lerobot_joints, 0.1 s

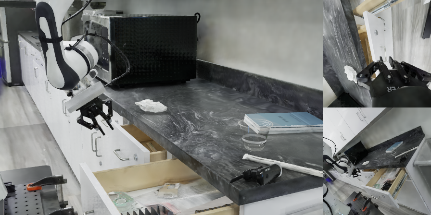R joints 20 15 17 -142 -96 159 43, 403 303 -17, 51 0 -86, -85 12 -51, 29. Camera 101 -1004 399, 35 90 -25, 93 -36 0
{"j1.pos": 20.1, "j2.pos": 15.2, "j3.pos": 16.8, "j4.pos": -142.0, "j5.pos": -96.3, "j6.pos": 158.7, "j7.pos": 42.9, "grip.pos": 33}

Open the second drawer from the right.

{"j1.pos": 22.9, "j2.pos": 21.4, "j3.pos": 16.9, "j4.pos": -139.1, "j5.pos": -110.5, "j6.pos": 152.5, "j7.pos": 53.9, "grip.pos": 34}
